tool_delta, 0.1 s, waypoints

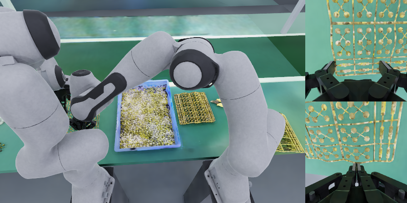R -341 761 425, -21 94 -27, 97 22 2, 1. L -469 774 602, 0 100 -5, 8 -5 -100, 85. Camera 858, 0 77 63, 100 0 0

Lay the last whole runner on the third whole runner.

R506509488502501501499 L516506495497500501499
